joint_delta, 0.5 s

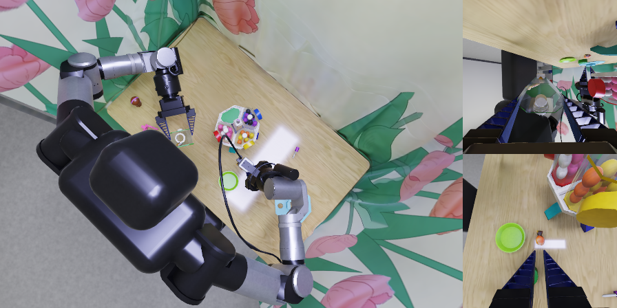R joints -24 -58 38 -112 -75 67 -147, 269 -147 60, -6 51 -86, 99 11 0, 18. L joints -29 54 -42 -79 124 90 26, 185 129 131, -51 -75 -42, 82 -57 2, 82. Camera 157 -153 1235, 9 8 -99, 68 -73 0

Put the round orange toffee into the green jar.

R492492513509494487494501 L500500500500500500500460
